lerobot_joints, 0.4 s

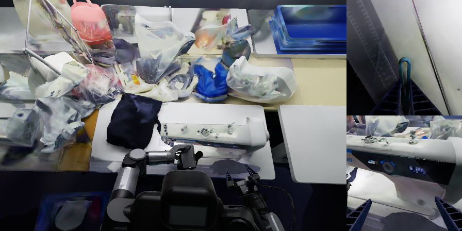R joints 65 -45 -12 -138 6 -15 -46, 240 -311 221, 92 27 -29, 28 -96 0, 103. L joints -66 13 -74 -81 53 87 -61, 289 -26 13, 5 13 -99, 93 -37 0, 15. Camera 61 6 1283, 41 3 -91, 3 -100 -2
{"right_j1.pos": 65.2, "right_j2.pos": -45.3, "right_j3.pos": -12.0, "right_j4.pos": -138.1, "right_j5.pos": 6.0, "right_j6.pos": -14.7, "right_j7.pos": -46.2, "right_grip.pos": 100, "left_j1.pos": -65.6, "left_j2.pos": 13.4, "left_j3.pos": -74.1, "left_j4.pos": -81.5, "left_j5.pos": 53.2, "left_j6.pos": 87.4, "left_j7.pos": -61.5, "left_grip.pos": 14}

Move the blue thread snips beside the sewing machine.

{"right_j1.pos": 65.2, "right_j2.pos": -45.3, "right_j3.pos": -12.0, "right_j4.pos": -138.1, "right_j5.pos": 6.0, "right_j6.pos": -14.7, "right_j7.pos": -46.2, "right_grip.pos": 100, "left_j1.pos": -65.6, "left_j2.pos": 13.6, "left_j3.pos": -74.2, "left_j4.pos": -81.5, "left_j5.pos": 53.2, "left_j6.pos": 87.1, "left_j7.pos": -61.5, "left_grip.pos": 34}
